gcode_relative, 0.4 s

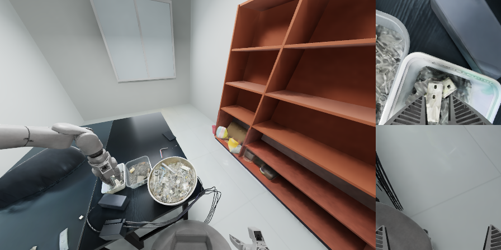R 203 -283 -177, 50 -2 -87, 0 -100 2, 119. L 387 456 51, 0 0 -100, -77 64 0, 27. Base. Camera 48 23 675, 84 1 -54, 1 -100 0

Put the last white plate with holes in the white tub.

T2 G91 G1 X-0.3 Y0.0 Z4.9 A0.2 B0.0 C0.0 S29.9
